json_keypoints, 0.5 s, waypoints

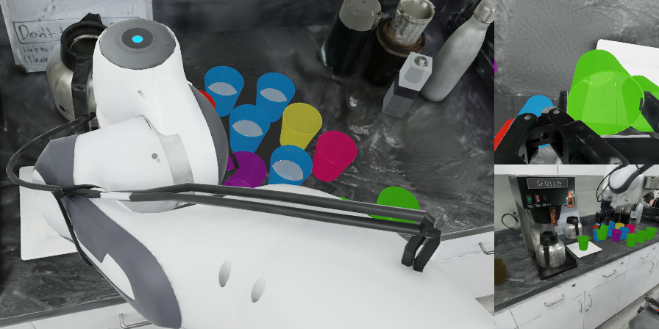R 569 129 169, 13 1 -99, -12 99 0, 73. Camera 178 164 854, 49 -26 -83, -24 -96 15
{"arm": {"points": [554.3, 127.4, 288.2, 575.3, 82.7, 169.3, 563.7, 175.5, 169.1]}}

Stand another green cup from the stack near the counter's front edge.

{"arm": {"points": [493.8, 32.7, 250.7, 517.9, 8.9, 132.5, 510.5, 62.4, 132.6]}}
